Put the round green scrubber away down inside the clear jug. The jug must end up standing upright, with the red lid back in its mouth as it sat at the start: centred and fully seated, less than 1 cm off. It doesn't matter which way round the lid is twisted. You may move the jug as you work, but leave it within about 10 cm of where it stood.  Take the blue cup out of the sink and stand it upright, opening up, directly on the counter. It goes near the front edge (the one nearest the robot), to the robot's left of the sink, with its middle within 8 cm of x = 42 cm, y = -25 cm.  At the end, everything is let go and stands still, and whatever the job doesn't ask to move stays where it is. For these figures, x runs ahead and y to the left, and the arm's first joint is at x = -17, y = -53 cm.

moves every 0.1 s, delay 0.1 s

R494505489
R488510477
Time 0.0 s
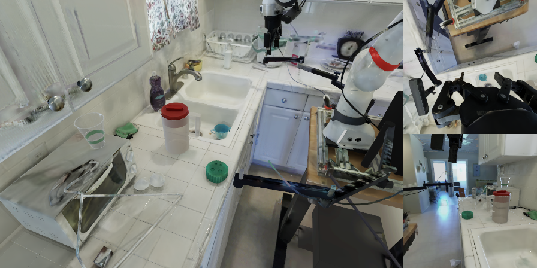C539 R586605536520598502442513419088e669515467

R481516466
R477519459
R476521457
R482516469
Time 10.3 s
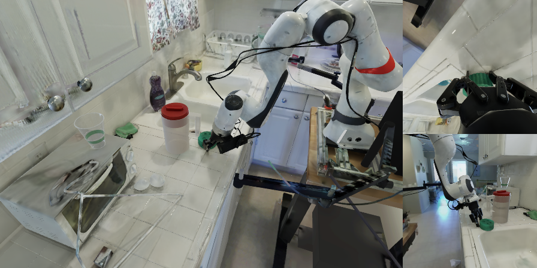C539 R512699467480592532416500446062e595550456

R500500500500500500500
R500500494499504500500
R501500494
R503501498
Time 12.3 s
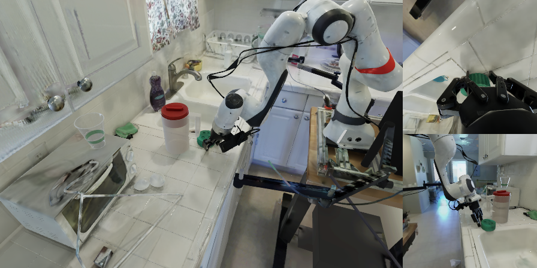C539 R511698469478593531423503436062e595549458

R499493518498480501500
R498494515498484501500
R497494510498487502500
R496494507498488502500
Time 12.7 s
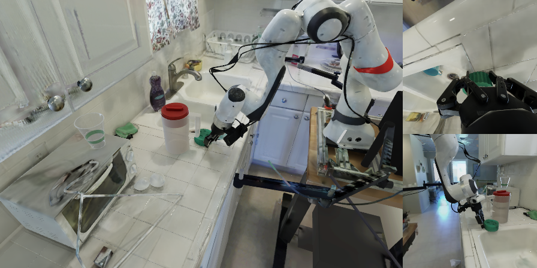C539 R510697475473593526435503424062e594549462

R496495507498490502500
R497496507498491501500
R496497506498493501500
R494497506498494502500
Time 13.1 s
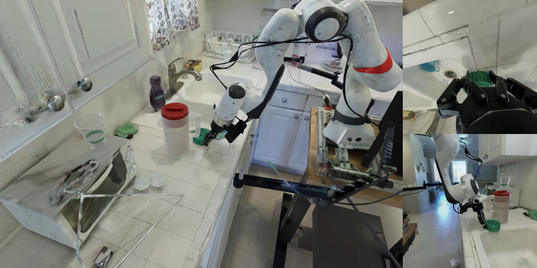C539 R509697477472593525440503420062e594549464

R492497505497494502500
R493497502497495502500
R494497501498496502500
R494498499498497502500
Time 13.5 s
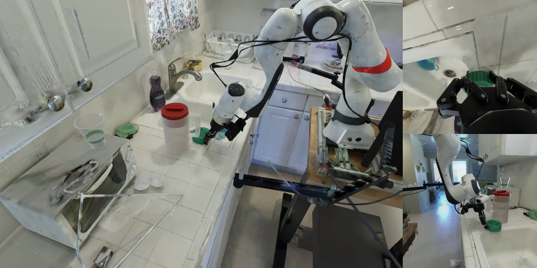C539 R508697479472593524443503418062e594549466

R495498497498497502500
R495498497498498502500
R495498498498498502500
R496498499498498502500
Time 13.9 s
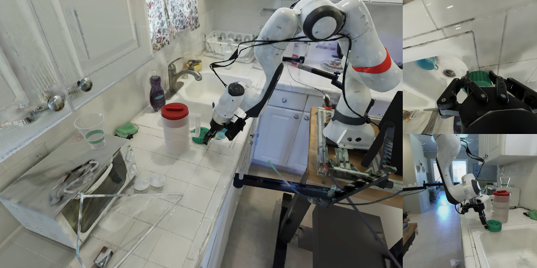C539 R508696479471593523444503417062e594549467

R497499500
hold
hold
hold
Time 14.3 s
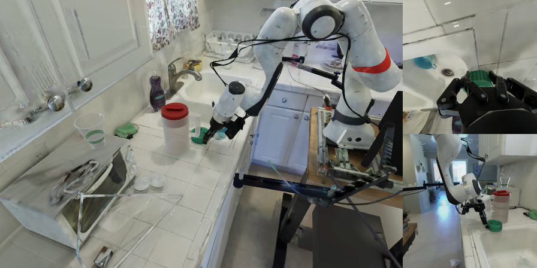C539 R507696479469593521445501416062e594549468

hold
hold
hold
hold
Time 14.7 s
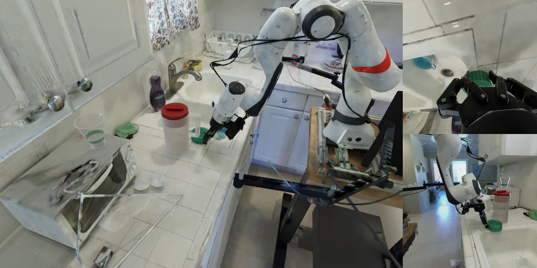C539 R507696478469593521445501416062e594549468

hold
R506490496
R513479492
R515458490500498499500
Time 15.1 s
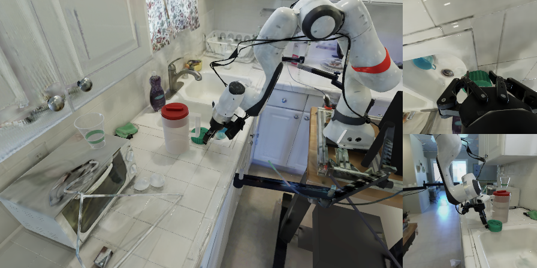C539 R507695478469593521445500416062e595547468

R519439490500497499500
R520424495501495497500
R521417502501493495500
R522417505501492494500
